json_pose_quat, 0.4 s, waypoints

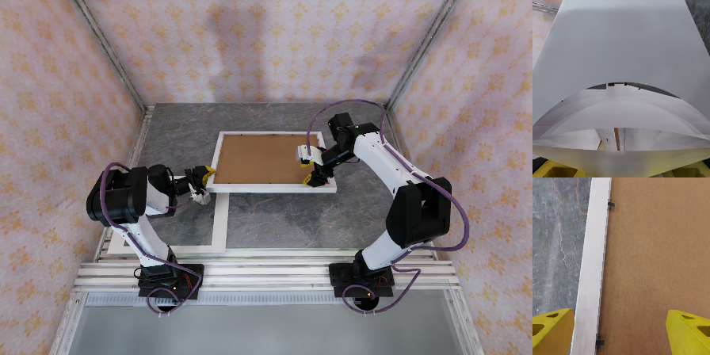R 295 -128 159, -2 63 -78, 100 4 1, 57. L 330 193 89, 49 -86 -15, -29 0 -96, 25. Camera -112 3 852, 49 0 -87, 0 -100 0
{"right": {"position": [0.295, -0.128, 0.159], "rotation": [0.238, -0.653, -0.680, -0.234], "gripper": 0.057}, "left": {"position": [0.330, 0.193, 0.089], "rotation": [0.084, -0.285, 0.702, -0.648], "gripper": 0.025}}

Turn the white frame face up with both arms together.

{"right": {"position": [0.316, -0.188, 0.159], "rotation": [0.111, -0.473, -0.698, -0.526], "gripper": 0.065}, "left": {"position": [0.330, 0.192, 0.091], "rotation": [0.080, -0.284, 0.699, -0.651], "gripper": 0.000}}
